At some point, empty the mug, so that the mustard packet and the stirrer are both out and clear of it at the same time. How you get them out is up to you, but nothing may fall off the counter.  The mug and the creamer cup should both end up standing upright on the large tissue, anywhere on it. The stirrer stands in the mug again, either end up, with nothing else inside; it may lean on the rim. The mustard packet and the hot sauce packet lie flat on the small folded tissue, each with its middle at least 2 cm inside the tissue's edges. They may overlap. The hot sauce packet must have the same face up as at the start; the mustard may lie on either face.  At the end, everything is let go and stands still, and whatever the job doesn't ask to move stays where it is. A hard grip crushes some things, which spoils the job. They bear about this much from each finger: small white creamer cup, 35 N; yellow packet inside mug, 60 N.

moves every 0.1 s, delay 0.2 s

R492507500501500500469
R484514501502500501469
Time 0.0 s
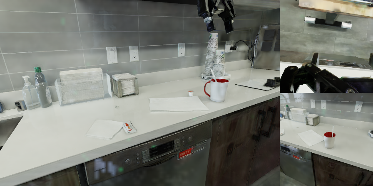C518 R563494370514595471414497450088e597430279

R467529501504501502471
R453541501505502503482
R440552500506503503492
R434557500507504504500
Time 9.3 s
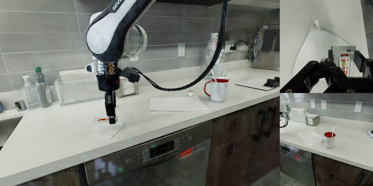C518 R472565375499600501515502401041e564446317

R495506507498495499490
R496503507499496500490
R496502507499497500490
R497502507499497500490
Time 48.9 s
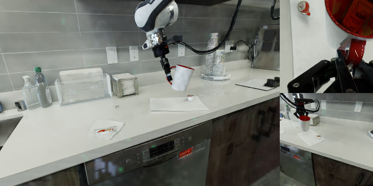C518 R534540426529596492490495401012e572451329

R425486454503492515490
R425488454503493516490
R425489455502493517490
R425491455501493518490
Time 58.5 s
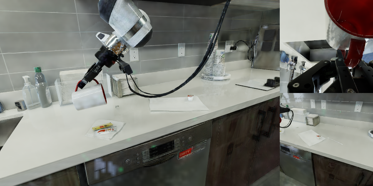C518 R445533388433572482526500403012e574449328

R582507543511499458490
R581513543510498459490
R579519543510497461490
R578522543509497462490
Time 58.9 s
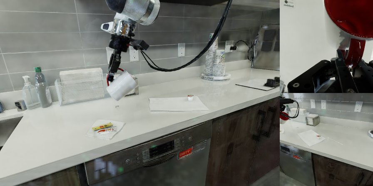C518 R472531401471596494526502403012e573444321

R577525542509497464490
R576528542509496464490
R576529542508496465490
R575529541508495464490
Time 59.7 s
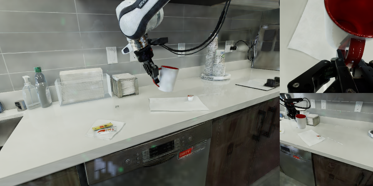C518 R522542424540590516531503405012e569448325

R510523506500497490490
R503515502499497493490
R500508501499498495490
R500505502499498496490
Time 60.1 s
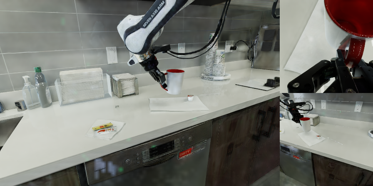C518 R530549428551584519532502405012e567452328

R501505502499498496490
R501505502499498495490
R500505501499498496490
R499505501499498497490
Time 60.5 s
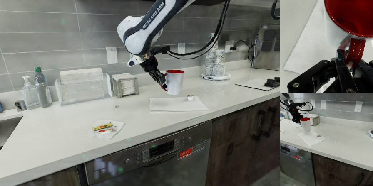C518 R530550428552583519532502405012e567452328

R499503502
R500500503
R500499503
R500498502
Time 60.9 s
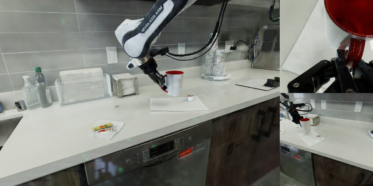C518 R530551428554582520533501406012e565453328

hold
hold
hold
hold
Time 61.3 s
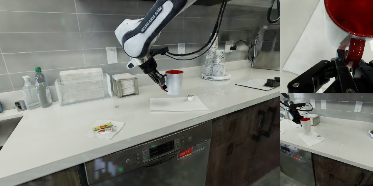C518 R530551429554582520534500406012e565453329

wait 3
R500509498
R500517498
R500530498
R500539499
R499538501
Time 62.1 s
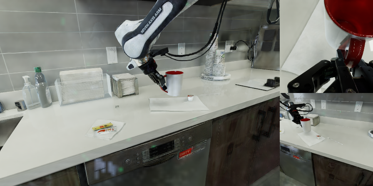C518 R530553429554582519534499406012e565454330

R499534502
R500526503503501501490
R499520503503501502490
R499512503503501502490
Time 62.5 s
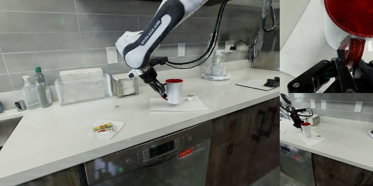C518 R530563428555582517535497406012e563458332

R499506503504501502490
R499503503504501502490
R499502503504501502490
R499502502504501502490
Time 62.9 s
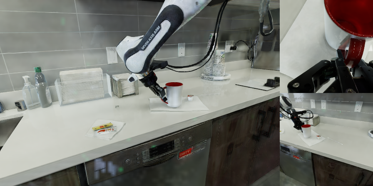C518 R530567428555582517535496406012e563459334

R499502502504501502490
R500502501503501501490
hold
R501500498
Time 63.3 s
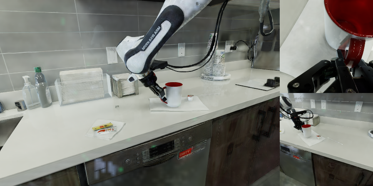C518 R530567429554582519534499406012e563459334

R501499498
R500499498
R500499498
R500499498
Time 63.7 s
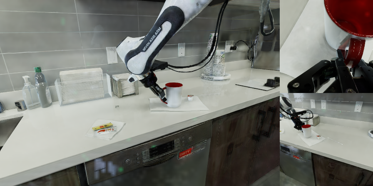C518 R530567429554582519534500406012e563459334

R500499498
hold
hold
hold
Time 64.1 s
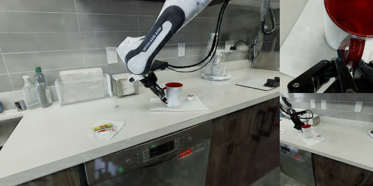C518 R530567429554582519534500406012e563459333

hold
R500499501500500500529
R500499500500500500529
R500499500500500500529
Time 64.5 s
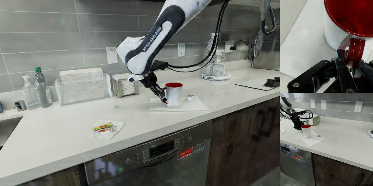C518 R530567428554582519534500406012e563459333

R500501500499500500519
R500504499499500500509
R501505498
R500505498
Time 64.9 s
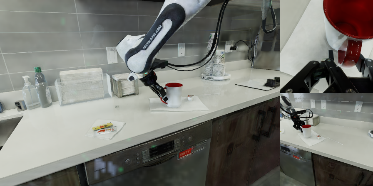C518 R530566429554582520534501406040e563458333

R500504499
R499503500
R499502501
R499502501
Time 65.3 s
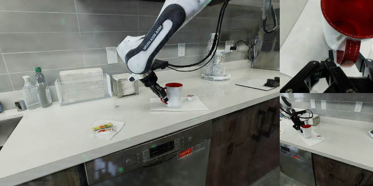C518 R530566428554582520534500406040e563458333

R499502501
R499502501
R499502501
R498501502
R498500502
R498500502
R498500502
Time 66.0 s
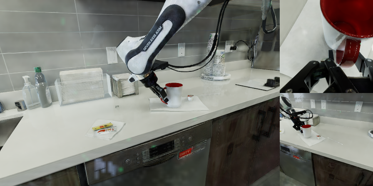C518 R530567428554582520534500406040e563458333

R499500501
hold
hold
hold
hold
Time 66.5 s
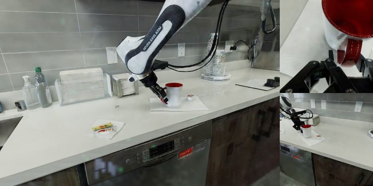C518 R530567429554582520534500406040e563458333

R492492497
R485484494
R476465490
R471448486
R480434488
R492426491
R517433502498502500500
